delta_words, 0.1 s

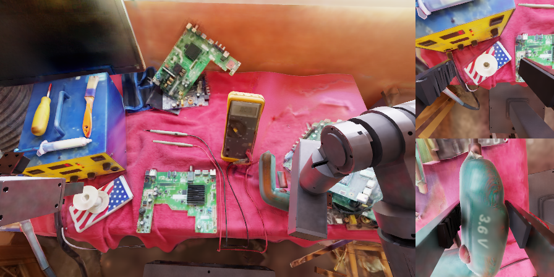R 195 496 81, 16 99 -4, -25 0 -97, 47. L -284 348 85, 1 95 31, 100 0 -4, 75. Camera 529, -2 89 46, 100 2 0

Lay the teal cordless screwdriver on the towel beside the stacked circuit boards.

R down 10 near 1 tipaway 0 close 40 L right 0 tipaway 0 close 1
